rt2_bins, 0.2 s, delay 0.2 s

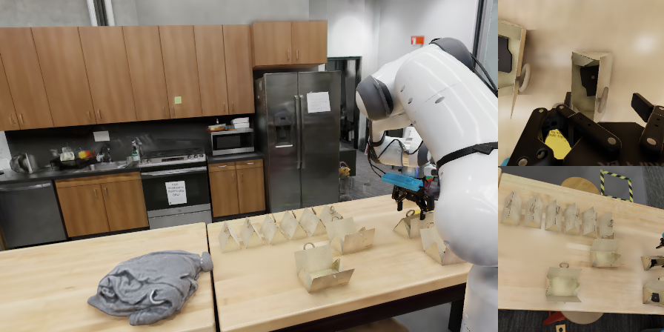R 520 -371 63, 0 0 -100, 99 14 0, 89. Camera -216 438 539, 94 -24 -25, -26 -96 -7

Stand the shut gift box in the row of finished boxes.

0 128 128 128 128 128 128 0
